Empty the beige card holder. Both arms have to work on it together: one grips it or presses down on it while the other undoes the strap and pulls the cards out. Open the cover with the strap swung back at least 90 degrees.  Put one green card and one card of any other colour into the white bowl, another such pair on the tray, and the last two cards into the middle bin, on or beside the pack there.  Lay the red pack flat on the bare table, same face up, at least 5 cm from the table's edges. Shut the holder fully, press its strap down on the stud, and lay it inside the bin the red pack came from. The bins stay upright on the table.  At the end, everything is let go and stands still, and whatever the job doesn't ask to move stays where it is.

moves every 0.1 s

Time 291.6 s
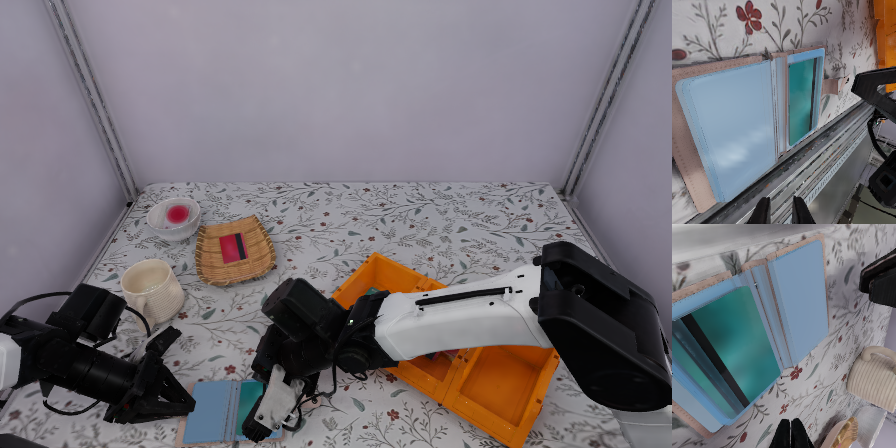C540 R465652339433572519430430515000 L444651326575566497566425502012

R523508500 L515513507500494506500
R520507500 L513513505500495505500
R516503500 L509512506501494505500
R513500500 L506511506501495504500
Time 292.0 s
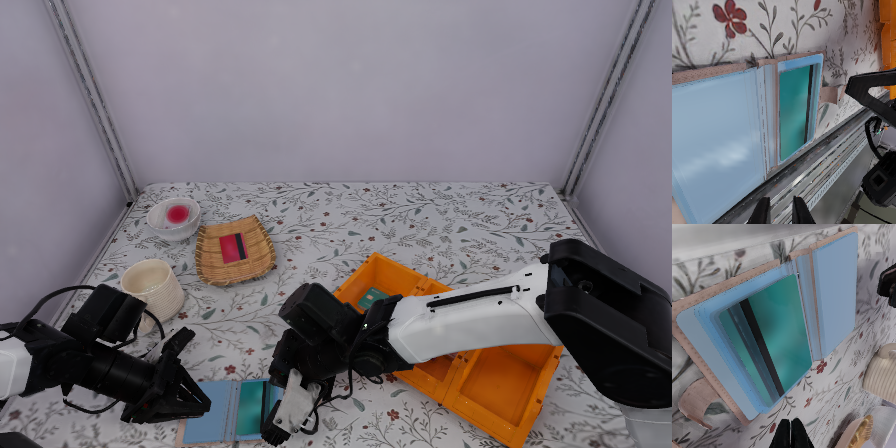C540 R470655339434573518428432515000 L448653327574568497568426504012

R511498500 L506511505502496504500
R512499500 L505511503501497504500
R513501500 L505511503502497504500
R512501499 L504510503502497504500
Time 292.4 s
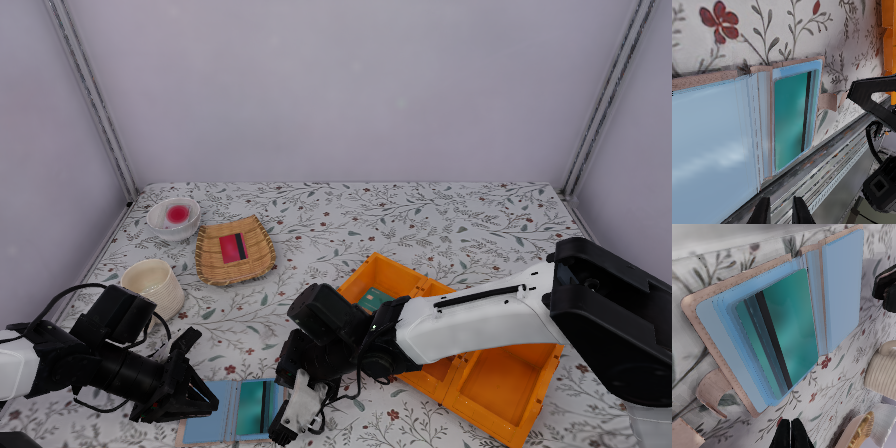C540 R473656340434573518429431515000 L451653327573568498568427506012

R509500499 L502509503502498504500
R507498499 L499509503502498504500
R505498499 L498508503502498503500
R506498499 L498506502503498503500
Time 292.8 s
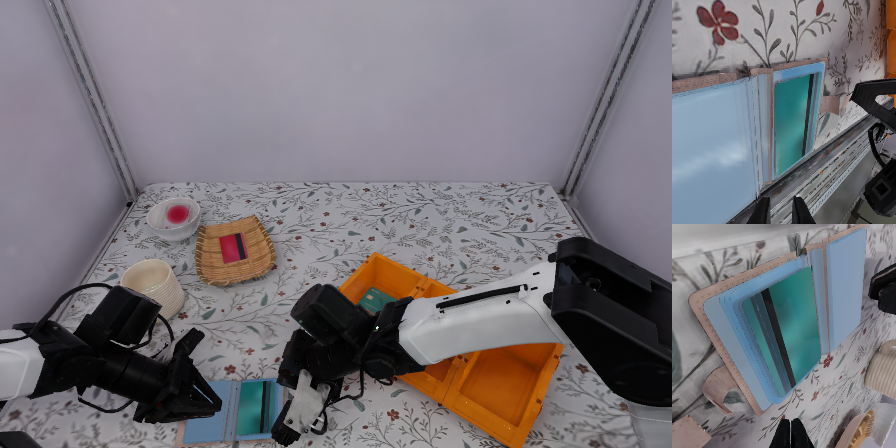C540 R473656340433572518429431515000 L452654327572569498569428507012

R506499498 L498506502503498503500
R506499498 L498506502503499503500
R505499499 L497505501503499502500
R502498499 L498504501
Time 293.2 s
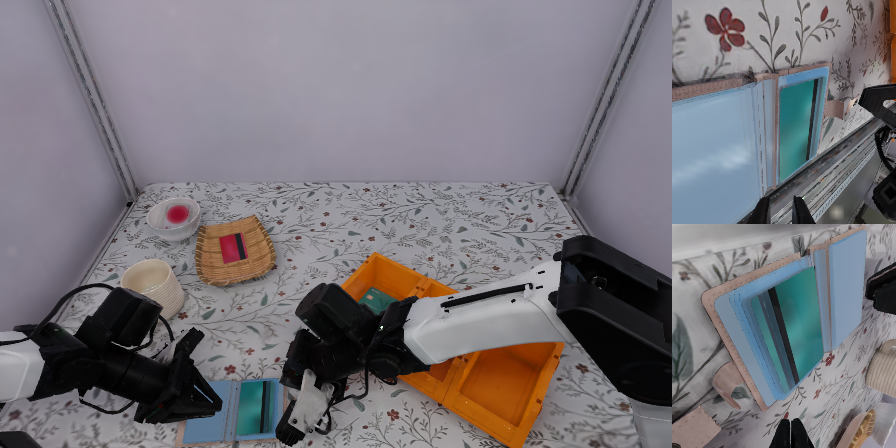C540 R474655340433572517429431515000 L451655328571571500570429506012

L498502500
hold
hold
hold
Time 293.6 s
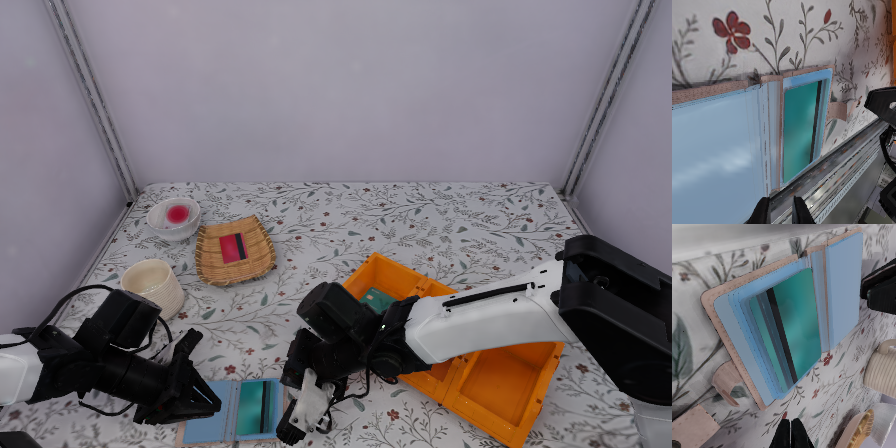C540 R474655339432572517430430515000 L451656328570571501571430505012

hold
L507504502
L512507504499499500500
L512508505
L511509505
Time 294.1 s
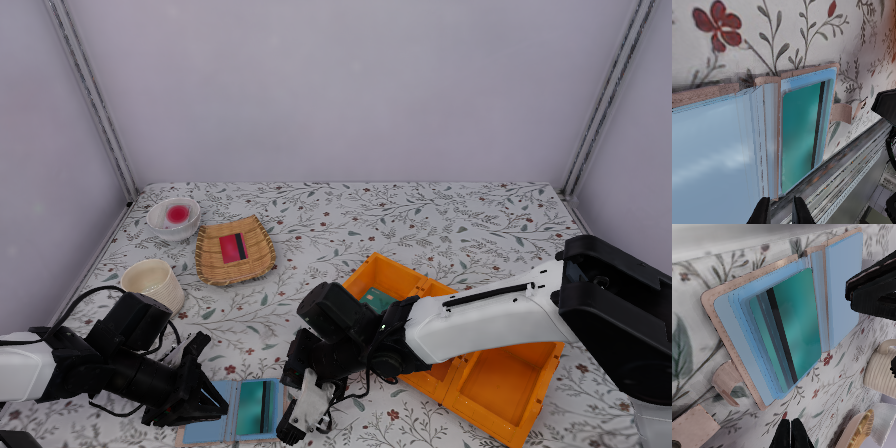C540 R474655339432572517430430515000 L454658328570571499571430505012

L509507506
L509507505
L508508504
L508507504
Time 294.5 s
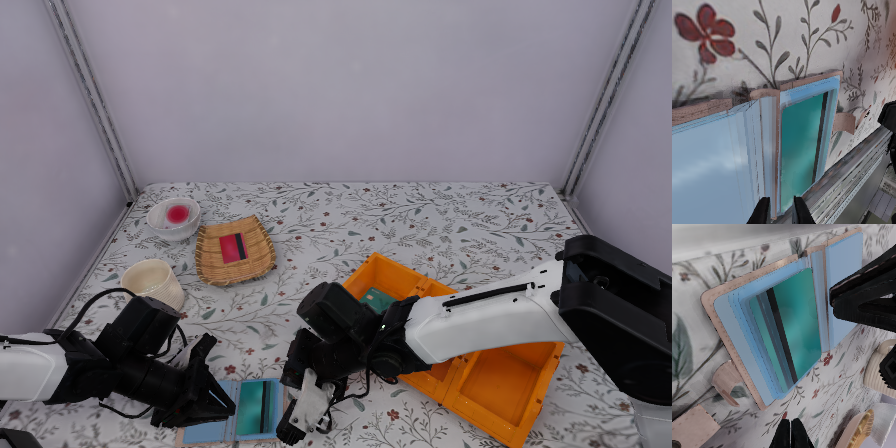C540 R474655339432572517430430515000 L456660328570571500571430506012

L507506503
L507506503
L506505503
L504504503
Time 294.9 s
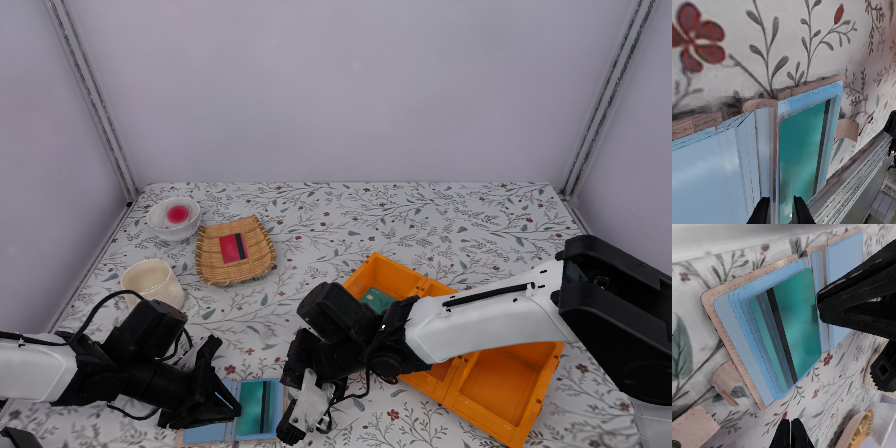C540 R474655339432572517430430515000 L458662329570571501571430506012

L503503502
L501502501
hold
L500502500
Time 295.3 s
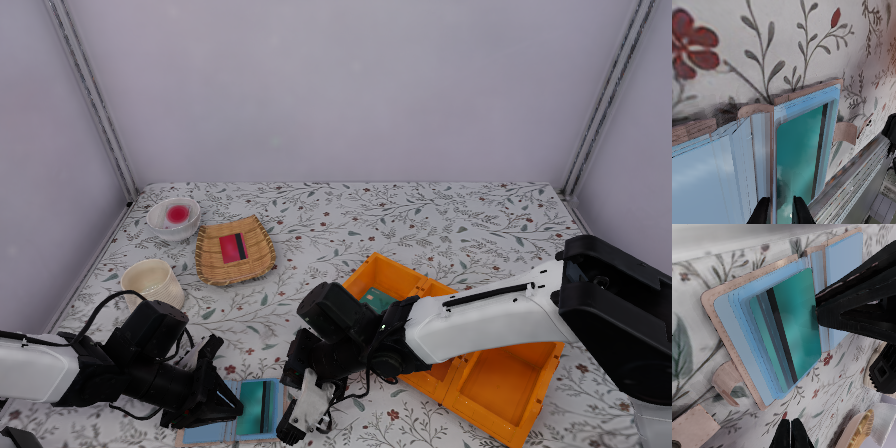C540 R474655339432572517430430515000 L458662329571571501571429506012

hold
hold
hold
hold
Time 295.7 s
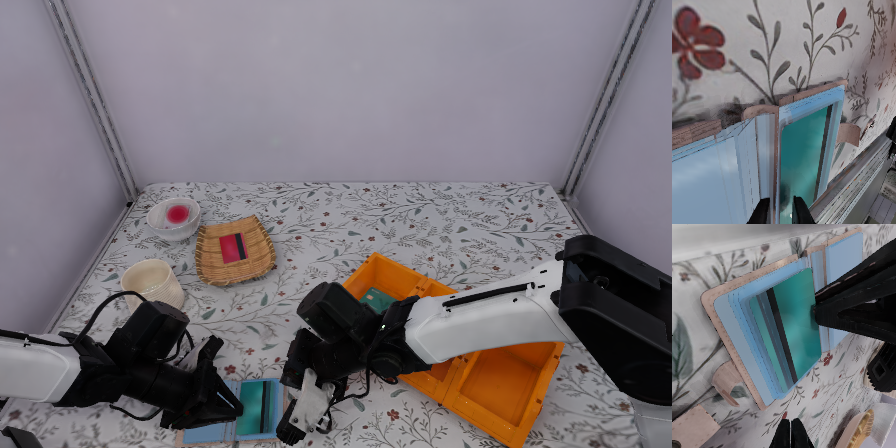C540 R474655339432572517430430515000 L458662329570571501571430506012

hold
L501500500
hold
hold
hold
hold
L500499501
L499499501
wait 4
L500499499500500500495
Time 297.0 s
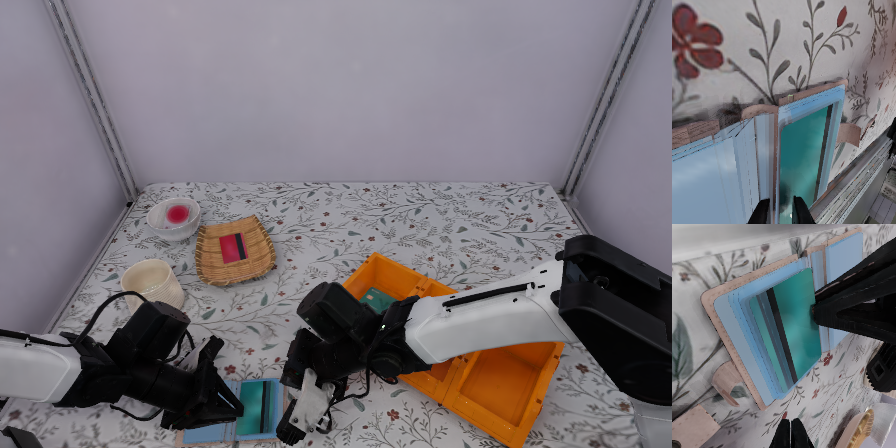C540 R474655339432572517430430515000 L458663329570571501571430506011

L500499499500500500495
L500499499500500500495
L500499500500500500495
hold
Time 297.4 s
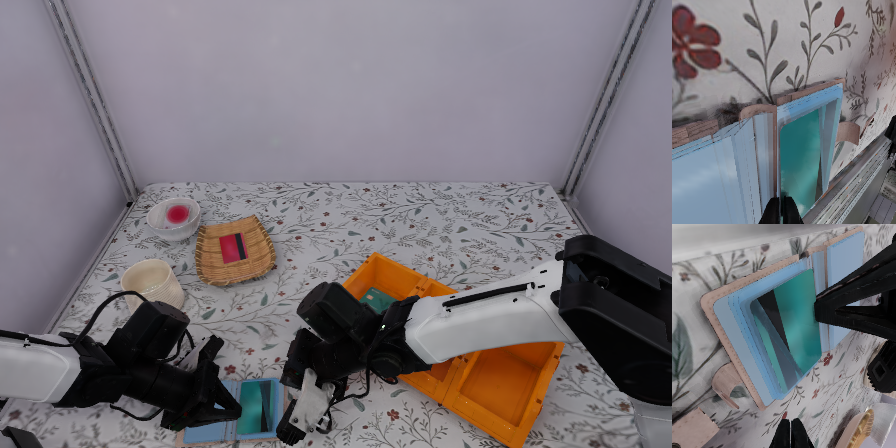C540 R474655339432572517430430515000 L458662329570571501571430506001

hold
hold
hold
L500500500500500500507
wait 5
L497497500500500497500
L494495499500500495500
L491491498501500492500
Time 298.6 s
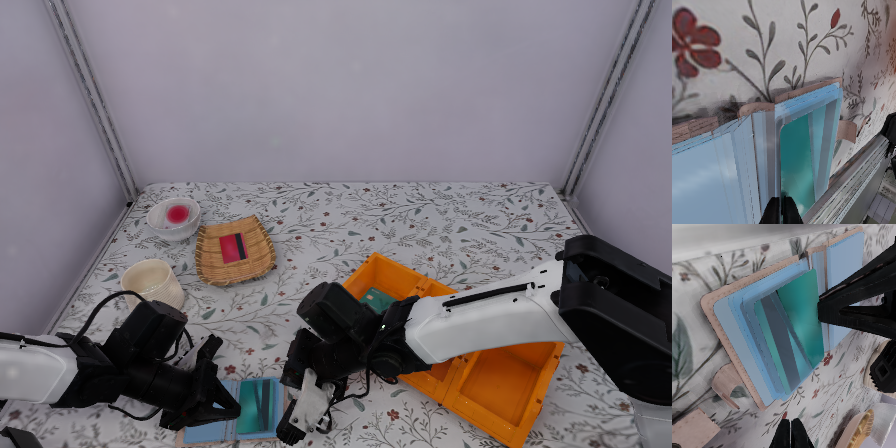C540 R474655339432572517430430515000 L458661329572570502570428506001

L488489498500501491500
L488487497500501490500
L489486496500502489500
L493491493499503491500
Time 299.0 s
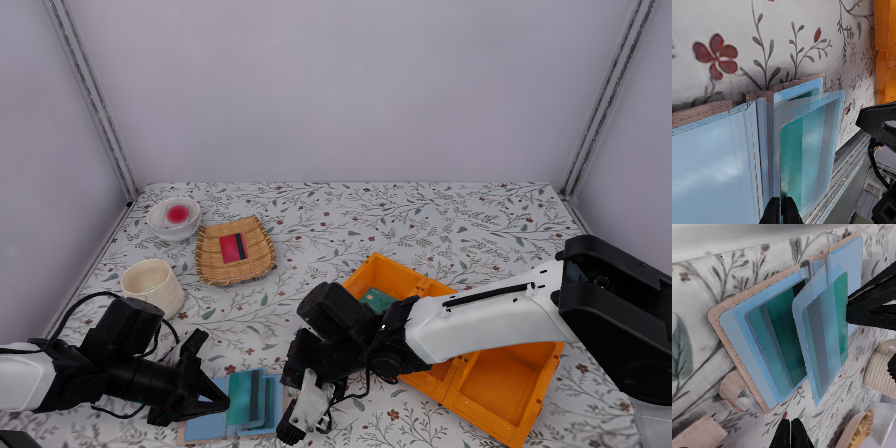C540 R474655339432572517430430515000 L454657330577564505563423507001

L496495493499504494500
L500499493498504496500
L500500494498504497500
L500500495498503498500
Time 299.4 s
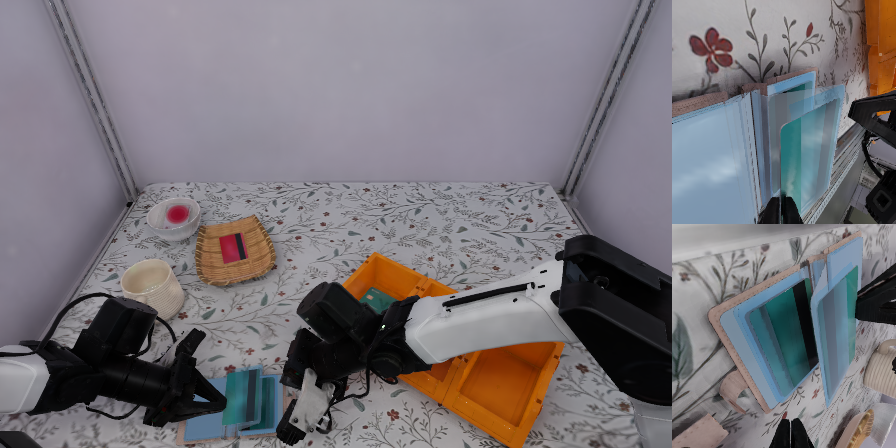C540 R474655339432572517430430515000 L453656330579562504561421506001

L500500496499502498500
L500500496
L500500497
L500500498
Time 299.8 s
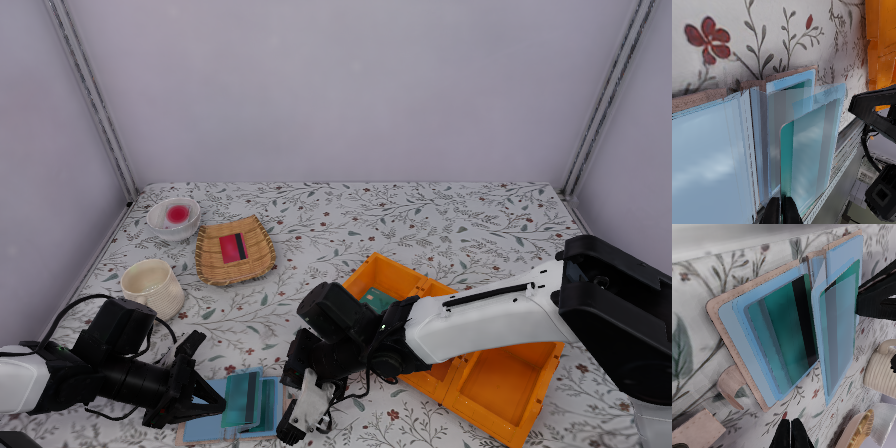C540 R474655339432572517430430515000 L453656329579561502561421506001

hold
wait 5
R492506501
R484511502
R476514503
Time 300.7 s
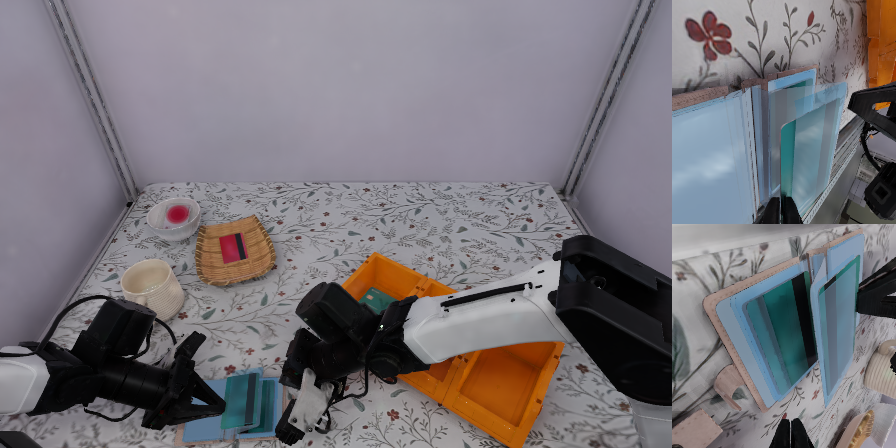C540 R473656340432572517430430515000 L453657328580561501560421506001

R470517503
R470514500
R471510498
R479505499
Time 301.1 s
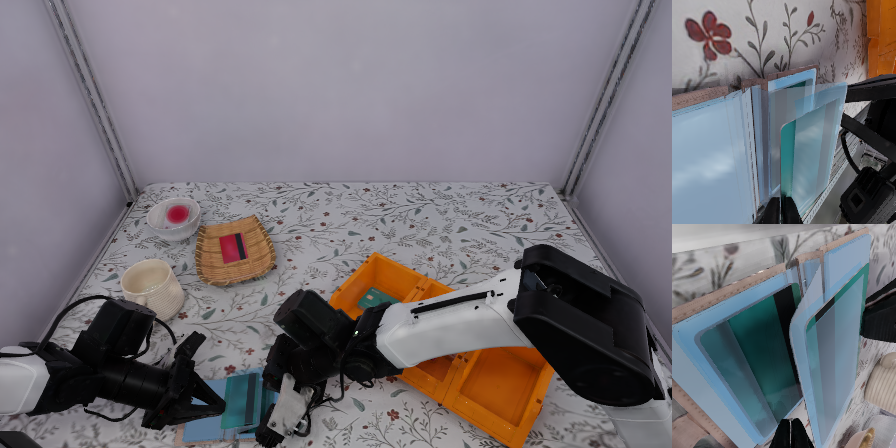C540 R466660340433572517429431513000 L453657328580560502560420506001

R487504500
R494508500498501499500
R497511500
R501516500498501497500
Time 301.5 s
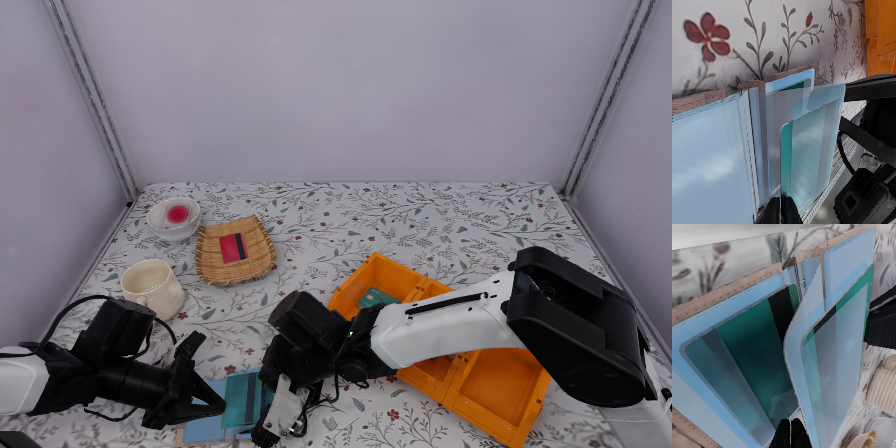C540 R465661341433572517429431513000 L453656329580560502560420506001

R505519500498501496500
R509522501497501495500
R512525501497501493500
R512525499497501493500
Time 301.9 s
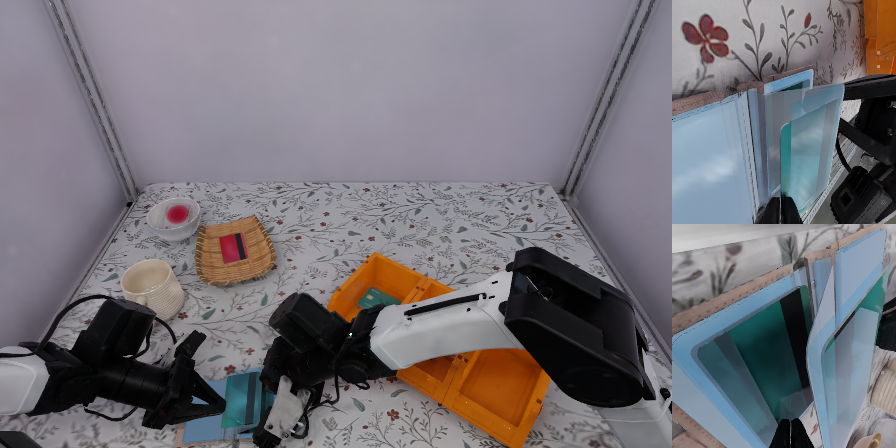C540 R466662340434574517428432514000 L453656329580560502560420505001

R510523499498501494500
R508521500498501495500 L494500500500500498500
R508520499498500495500 L489499499500500495500
R508520499498500495500 L484498498500500492500
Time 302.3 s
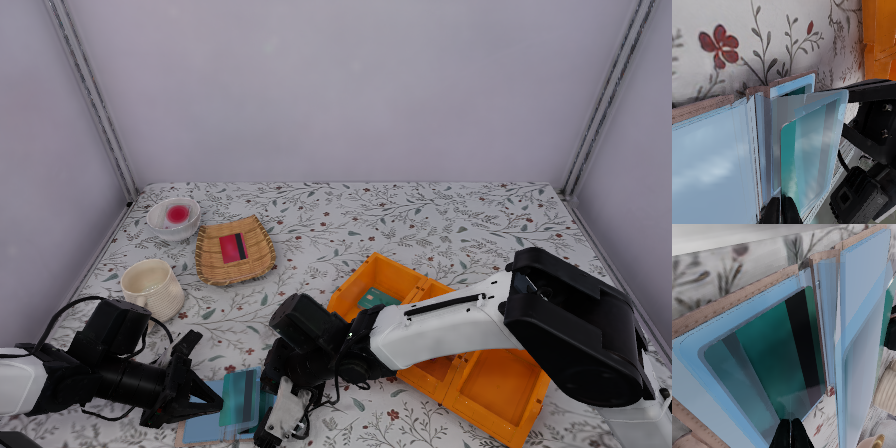C540 R466662340435574517427433514000 L452656329581559504558419506001

R508520499498500495500 L483497495500502491500
R508520499498500495500 L480497494500503491500
R508520499498500495500 L479496494501503491500
R509519499498500495500 L476495492500504490500
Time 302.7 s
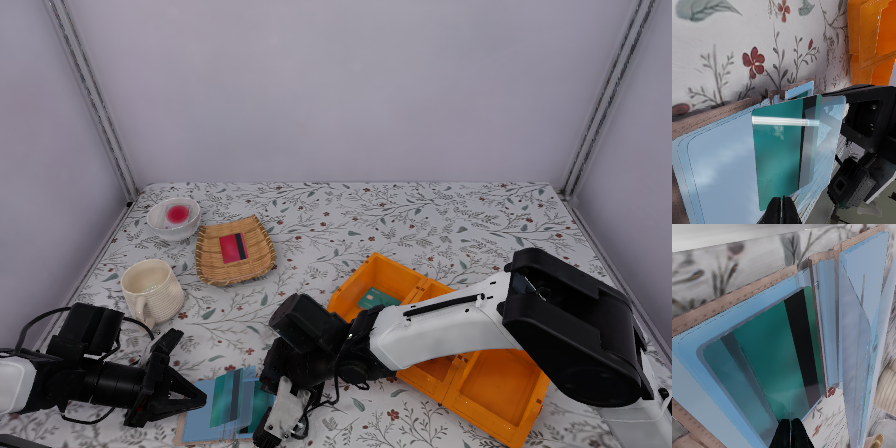C540 R465662340434573517428432514000 L445656331585552508552415506000

R509519498497500495500 L476495486499506489500
R510519498497501494500 L479493484498507490500
R510519499498501494500 L483488485500507491500
R504512498498501496500 L490484485501507494500
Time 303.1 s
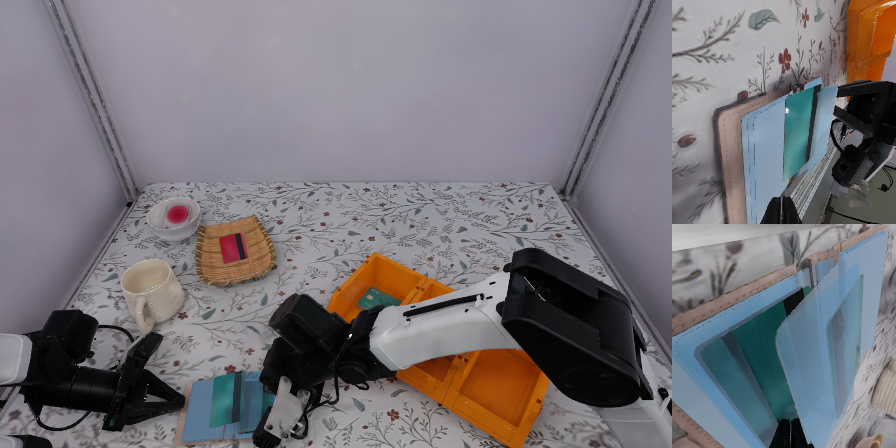C540 R465662340434573517428432514000 L437656331587548507548412507000

R499506497498500498500 L494481487501506496500
R498505497 L498484488499505497500
R494502497499500500500 L499485490497504498500
R492499497 L499487492496502499500
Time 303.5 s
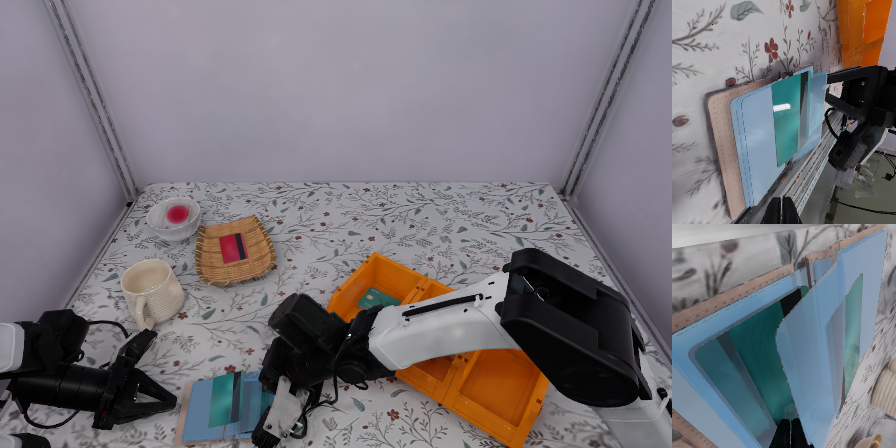C540 R465662341434573517428432514000 L435653329588548504548412502000

R490496497499501501500 L498487493496501499500
R490495497 L497489494496500500500
R490493497 L498492495496500500500
R489491496 L499494495495500500500
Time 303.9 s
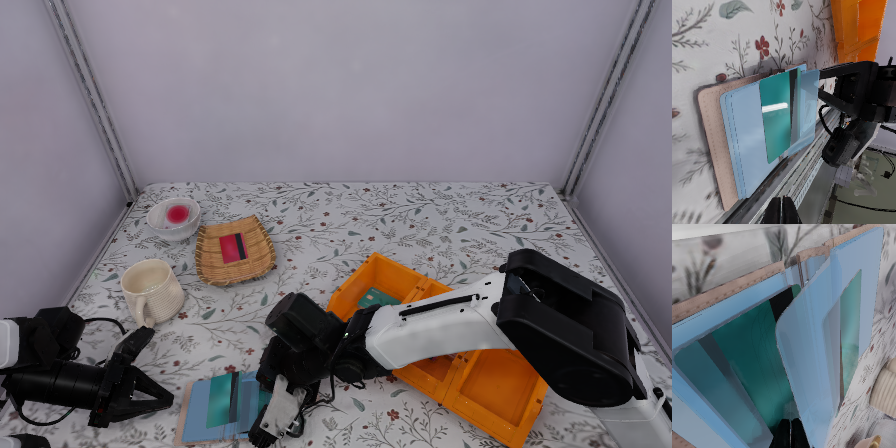C540 R464662341433573517429431514000 L435651329588548504548412502000

R487489496 L499496495496500500500
R486488496 L499496496496500500500
R488488495 L499497496496500500500
R490488495 L499497497497500500500
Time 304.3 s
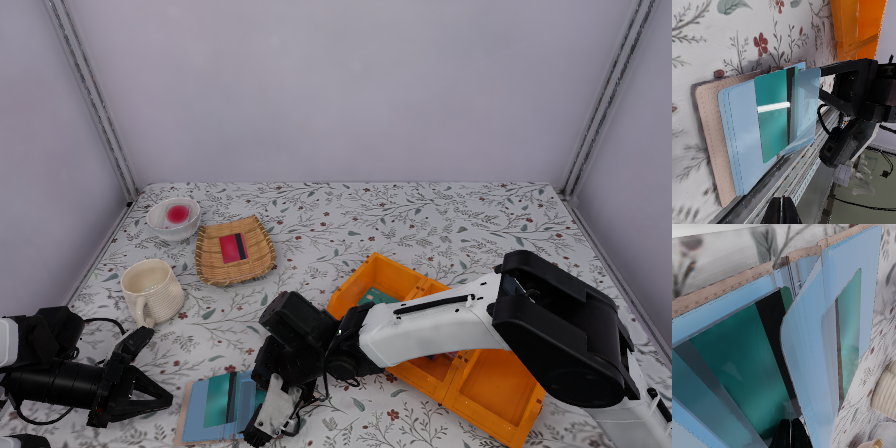C540 R462662341435574517428433515000 L435650328588548504548412503000

R491488495 L499498497
R491488495500500503500 L500499497
R491488495500500503500
R491488496500500503500
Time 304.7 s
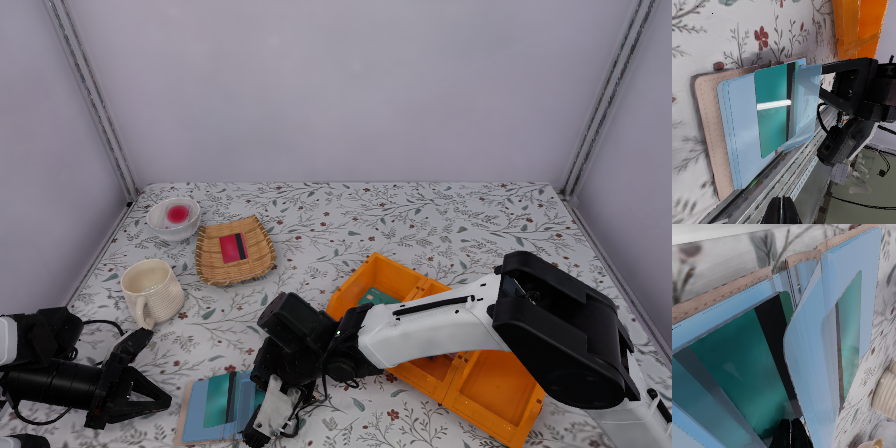C540 R462662341435574517427433515000 L435650328588548502548412505000

R492489498500500503500
R493489501500500504500
R495490503501500504500
R496491504501500503500
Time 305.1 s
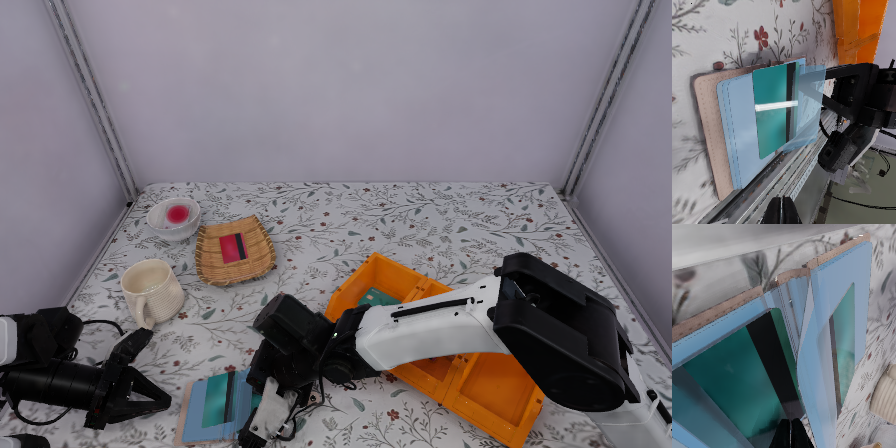C540 R461661339435574516427433516000 L435650328588548503548412505000

R496492504501500503500
R496492503501500503500
R496493502501500503500
R497494501
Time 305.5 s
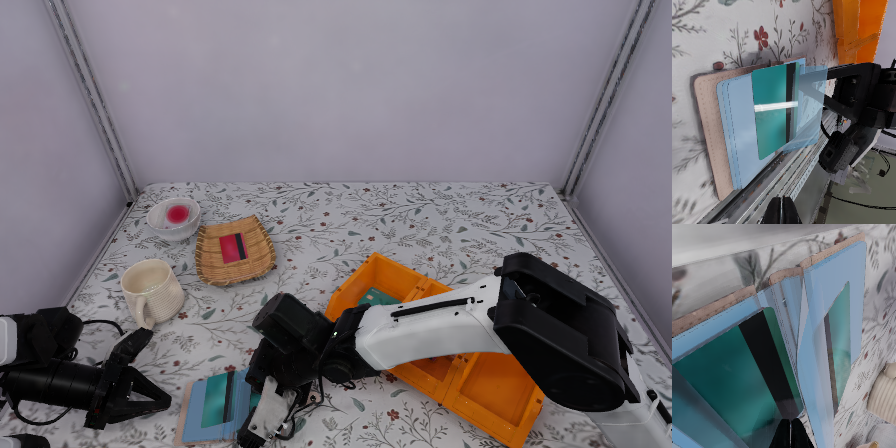C540 R461661340434574517428432515000 L435650328588548503548412505000

R497494501
R499496500
R499497500
R500497500
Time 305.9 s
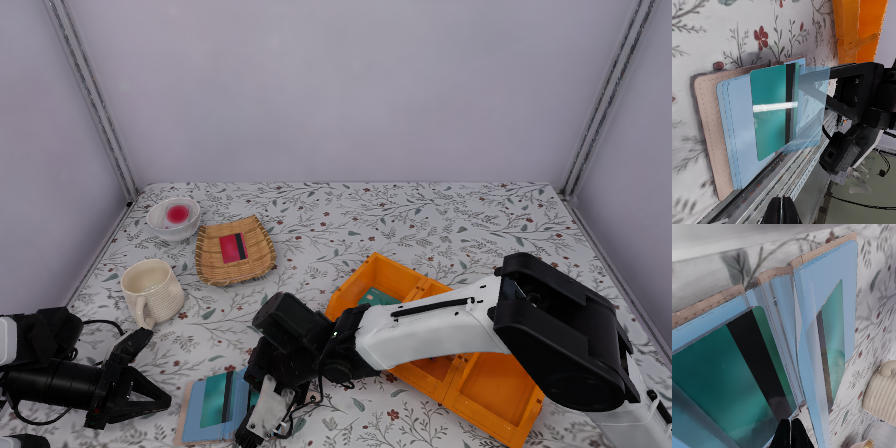C540 R460660340433573517429431515000 L435650328588548503548412505000

hold
R501498499
hold
hold
